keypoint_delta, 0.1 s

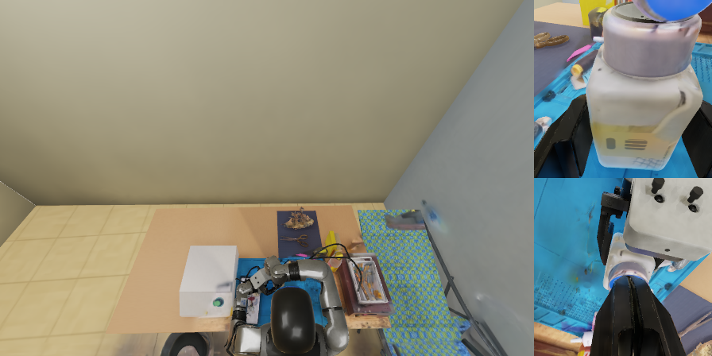R 11 973 279, 0 100 -1, -51 1 86, 0. L 34 1065 298, 94 17 30, 31 0 -95, 53. Camera 1114, -1 75 66, 100 1 0

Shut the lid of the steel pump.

R517505511501500502501500502 L500500500488500537512500463
